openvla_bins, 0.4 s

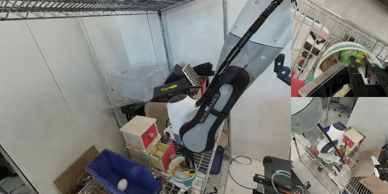R 200 314 620, 26 90 35, -9 38 -92, 15. Camera 615, -25 -90 -36

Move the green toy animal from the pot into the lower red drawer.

115 79 107 134 147 135 0
